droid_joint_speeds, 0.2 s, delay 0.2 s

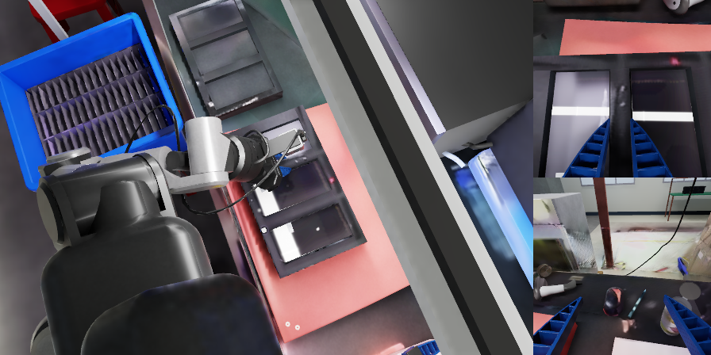R joints 14 -20 6 -133 -8 36 -80, 437 -213 245, 95 15 -29, 15 -99 -1, 102. L joints 23 28 3 -145 -161 -78 -105, 290 295 137, 57 1 -82, 3 -100 1, 24. Camera 137 -8 1158, 10 27 -96, 94 -35 0

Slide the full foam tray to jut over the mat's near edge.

[0.00, 0.00, 0.00, 0.00, 0.00, 0.00, 0.00, 0.00, -0.01, 0.00, 0.00, 0.00, 0.00, 0.00, 0.00, 1.00]
